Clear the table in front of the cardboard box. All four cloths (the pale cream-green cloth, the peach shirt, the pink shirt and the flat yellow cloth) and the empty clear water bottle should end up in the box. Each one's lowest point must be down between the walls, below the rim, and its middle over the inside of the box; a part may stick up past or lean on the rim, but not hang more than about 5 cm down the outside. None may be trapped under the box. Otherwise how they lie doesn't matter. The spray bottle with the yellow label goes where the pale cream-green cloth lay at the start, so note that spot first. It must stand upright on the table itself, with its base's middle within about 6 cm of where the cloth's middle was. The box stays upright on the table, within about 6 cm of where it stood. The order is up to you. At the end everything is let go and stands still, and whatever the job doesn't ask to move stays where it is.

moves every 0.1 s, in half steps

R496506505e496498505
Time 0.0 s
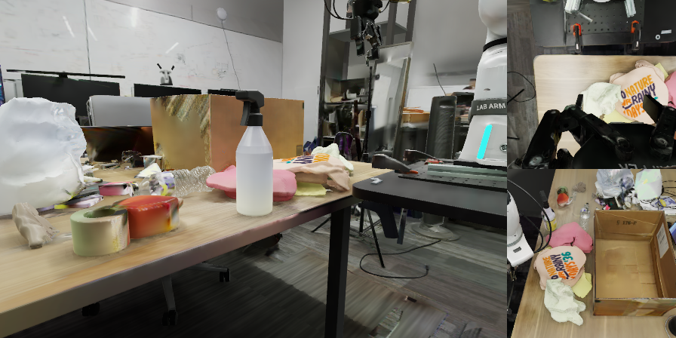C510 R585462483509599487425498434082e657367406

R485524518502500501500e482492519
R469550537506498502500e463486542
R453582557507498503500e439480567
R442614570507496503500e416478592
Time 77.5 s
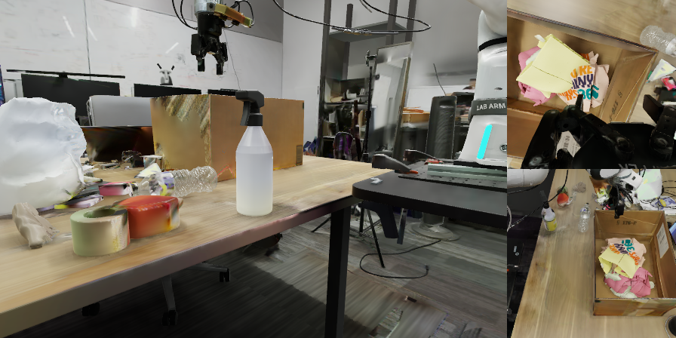C510 R464473491500600499450500413082e577401450

R503496499
R501496498
hold
hold
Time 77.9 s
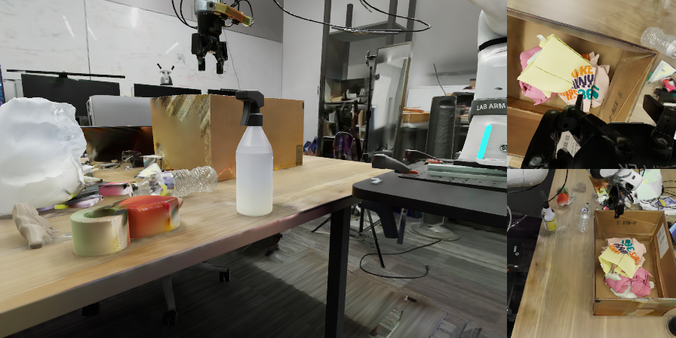C510 R464472491501600500451500413082e577401450

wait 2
R499502491499498502500e505492498
R497502467499486502500e510482491
R498504431497470503500e517468483
R501506389495450502500e527450474
R507508351496432505500e539434463
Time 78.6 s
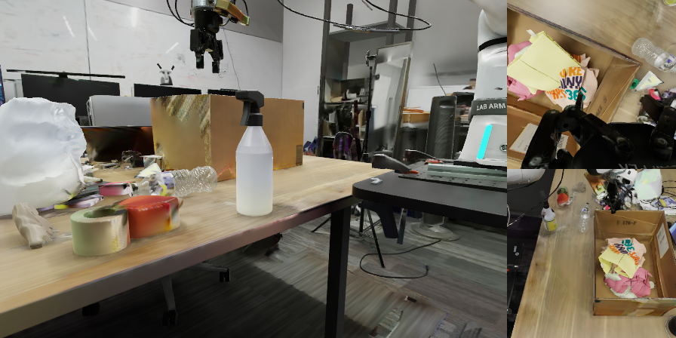C510 R463473479501600496467497406082e579398448

R519510317495418507500e551420455
R539512293497406507500e565408447
R564514278499396508500e575402443
R588518277504390508500e586402441
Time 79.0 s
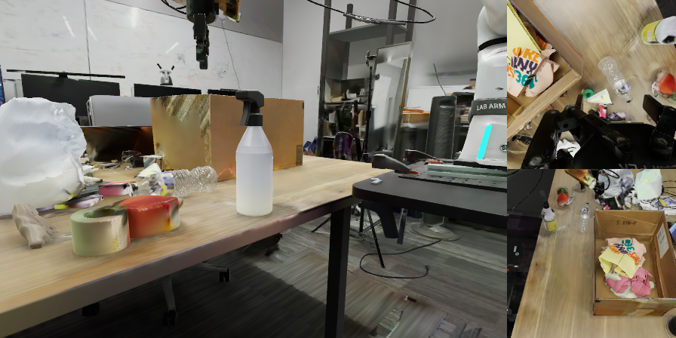C510 R465474446501600492517492402082e584389441

R611524283505390508500e593404439
R628530302507392509500e598410438
R637536327510398508500e599418441
R637538361512408509500e597430447
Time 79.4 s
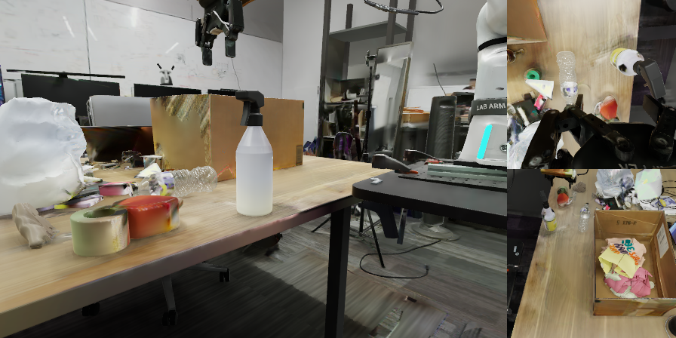C510 R481478411503600494568494427082e594379432

R627536396512420509500e588442454
R605530430510438508500e576454462
R573520465507458509500e559466473
R539508493504478508500e542478484
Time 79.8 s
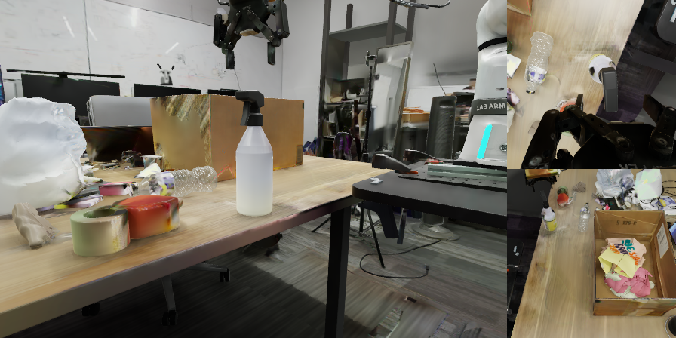C510 R496482397504600499587496451082e602373427

R514500509502490507500
R500496513499498508500
R493496512499500508500
R493496512499502508500
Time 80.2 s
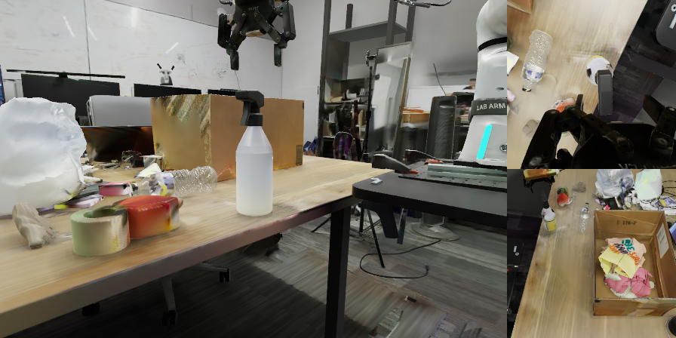C510 R498483397503600500590497456082e604372426

R493496512499502508500
R496496509500502506500
R498496506
hold
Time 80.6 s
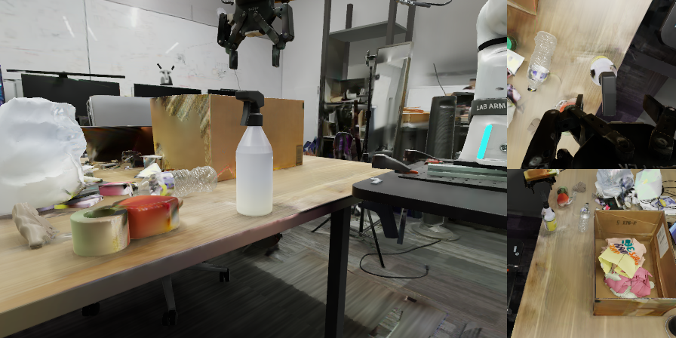C510 R497483399500600501589500455082e605371426

hold
hold
hold
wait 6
R503528499498494499500
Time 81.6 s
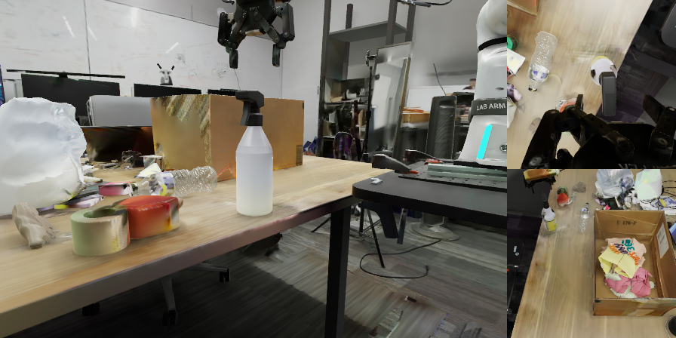C510 R498482399500600501589501455082e606371426

R506556500498486499500
R506582502498486499500
R501596503498490499500
R497590503501492498500
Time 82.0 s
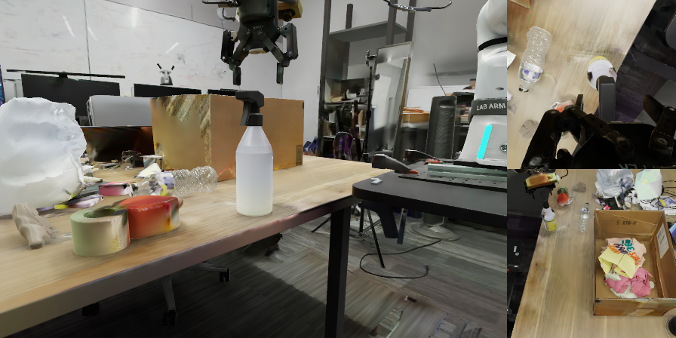C510 R499490398500600499591500459082e603372427

R492580504503494499500
R491552501504496501460
R490530498504496501460
R491514496504498501460
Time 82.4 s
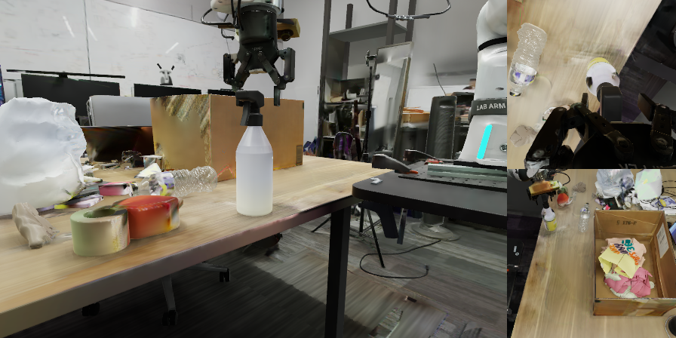C510 R500500399501600498592498461066e599375429

R493506497506498502460
R492506499506498502460
R492506499506498502460
R493506497504500501460
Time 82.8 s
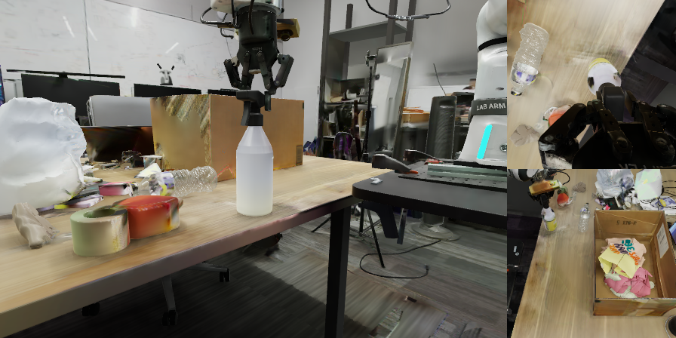C510 R499500399500600499592499461035e599375429

R495506496502500501466
R499506497501500498474
R501502496501500498474
R501500496501500498474
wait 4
R501476498
R503450499
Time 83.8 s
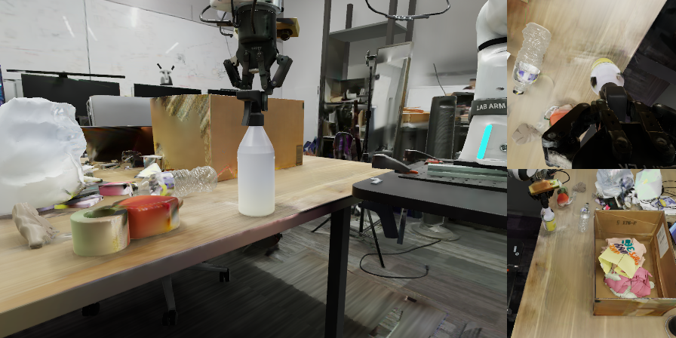C510 R499499399499600500592501462026e599375429

R510430514
R519414530
R519422529
R517440523
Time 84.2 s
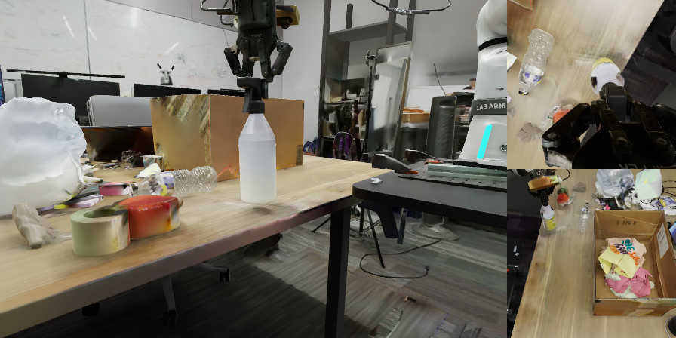C510 R499493401500600501592500461026e602373428

R517460513
R517474506
R518478504
R515476506
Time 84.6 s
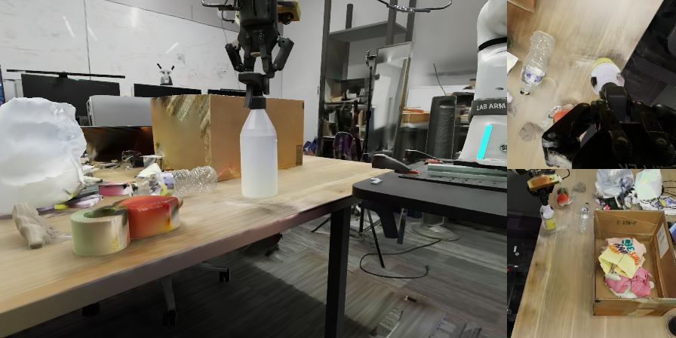C510 R500491402500600500592500461026e604372427

R512476507
R508482507
R505490504
hold
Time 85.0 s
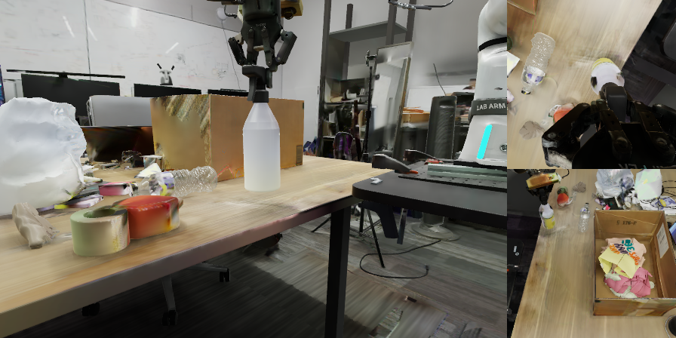C510 R501488403500600500592500462026e606371427

hold
R498504499
R496502499
R494502498
R494502498
R494502498
R494502498
R494502498
R494502498
R511502523500504500490
R525502548500508500490
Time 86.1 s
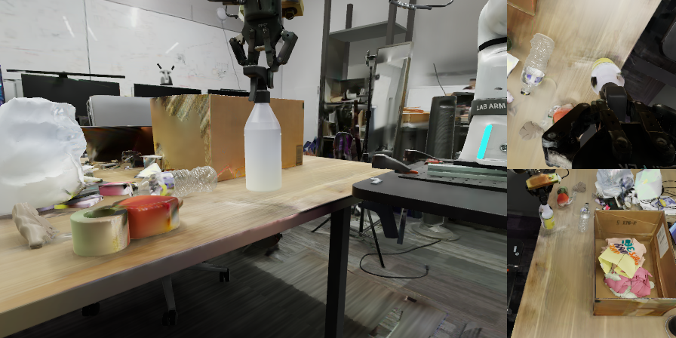C510 R502488404500600500592500461026e607370427

R539502572500510500490
R552498588502510501490
R559494593503510503490
R551492570502508505490
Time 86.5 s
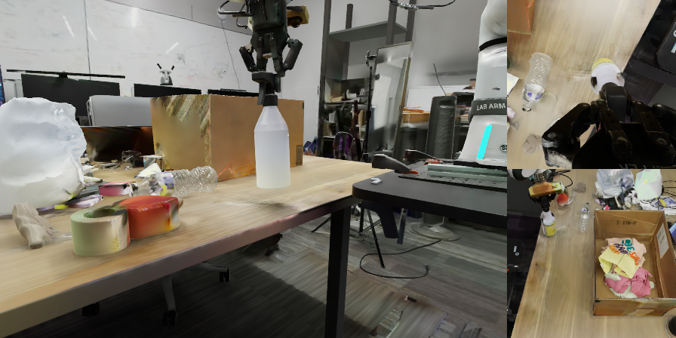C510 R506490414503600498590497456026e610369428

R551490568504508506490
R552492571504508506490
R558492579504510506490
R548492567505508504490
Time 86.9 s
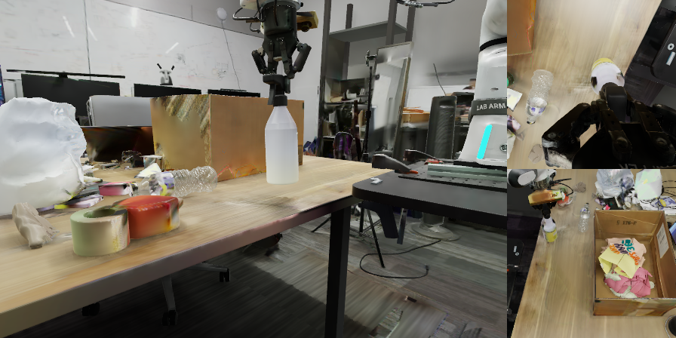C510 R513489425502600498588497452026e617367426

R549492570505508504490
R550492572502508505490
R556492579502510505490
R548492567504508506490
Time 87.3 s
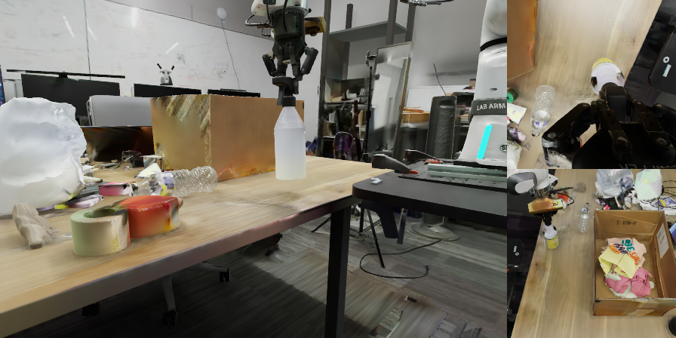C510 R520489436502600498585497448026e622365425

R549492570505510504490
R549492570505510504490
R554492578503512503490
R544492564502508505490
